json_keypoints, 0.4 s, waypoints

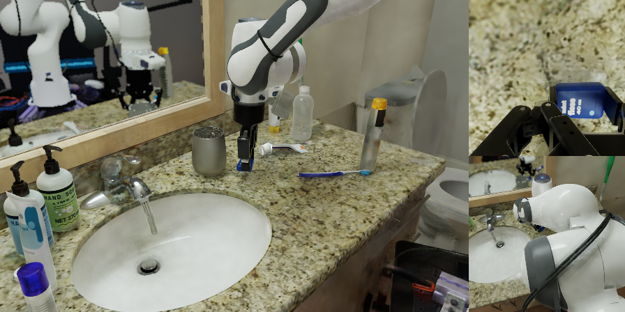R 563 -251 39, 0 3 -100, -17 99 3, 50. Camera 246 626 527, 33 -83 -45, -93 -37 0
{"arm": {"points": [563.0, -254.4, 158.7, 568.5, -285.2, 37.7, 556.7, -215.8, 40.0]}}

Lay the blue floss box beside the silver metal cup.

{"arm": {"points": [563.1, -258.5, 138.8, 565.7, -273.5, 18.8, 560.2, -243.3, 18.9]}}
